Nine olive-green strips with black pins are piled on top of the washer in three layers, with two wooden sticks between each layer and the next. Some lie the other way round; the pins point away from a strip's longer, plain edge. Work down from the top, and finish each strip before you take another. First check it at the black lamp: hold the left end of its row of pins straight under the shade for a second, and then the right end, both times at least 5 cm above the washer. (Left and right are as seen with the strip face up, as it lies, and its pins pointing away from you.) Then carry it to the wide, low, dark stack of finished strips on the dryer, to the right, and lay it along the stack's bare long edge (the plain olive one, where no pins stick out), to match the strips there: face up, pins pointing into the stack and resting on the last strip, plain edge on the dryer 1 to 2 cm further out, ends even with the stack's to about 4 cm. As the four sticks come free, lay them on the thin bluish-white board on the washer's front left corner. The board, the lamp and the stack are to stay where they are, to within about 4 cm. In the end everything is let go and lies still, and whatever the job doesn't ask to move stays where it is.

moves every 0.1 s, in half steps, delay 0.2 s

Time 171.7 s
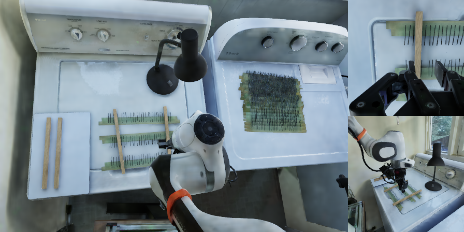C571 R542697273500600502400500490035e556561178

hold
hold
hold
hold
hold
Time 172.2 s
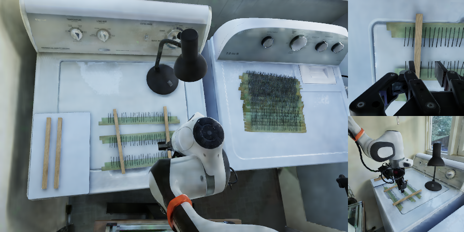C571 R542696273500600503401500490035e557561177

hold
hold
R499512518
R499522536
R498546558
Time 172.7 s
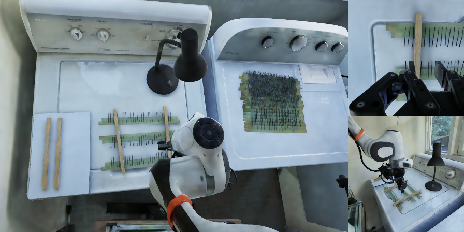C571 R542696273500600503400500491035e556561179

R495566577498498501500
R495582572
R494590560494496501500
R495586542494496501500
R495574528495496502500
